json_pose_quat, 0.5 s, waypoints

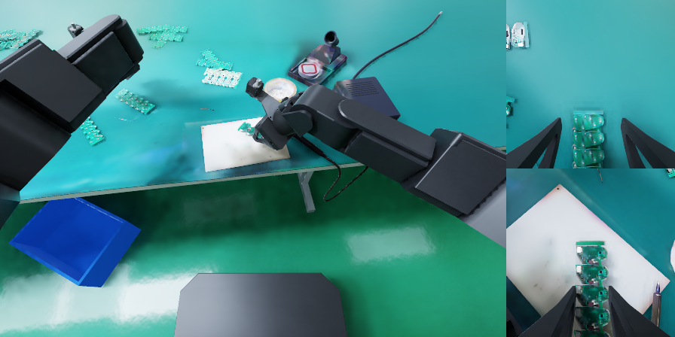R 560 6 35, 33 49 -81, 82 -57 -1, 33. L 727 398 46, 28 42 -86, 84 -55 1, 61. Base. Camera 219 26 460, 50 0 -87, 0 -100 0
{"right": {"position": [0.560, 0.006, 0.035], "rotation": [0.147, -0.843, -0.440, -0.272], "gripper": 0.033}, "left": {"position": [0.727, 0.398, 0.046], "rotation": [0.122, -0.849, -0.459, -0.231], "gripper": 0.061}, "base": [0.000, 0.000, 0.000]}

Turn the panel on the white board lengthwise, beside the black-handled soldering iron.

{"right": {"position": [0.557, -0.015, 0.035], "rotation": [0.093, -0.907, -0.289, -0.292], "gripper": 0.027}, "left": {"position": [0.729, 0.398, 0.045], "rotation": [0.119, -0.851, -0.455, -0.234], "gripper": 0.062}}
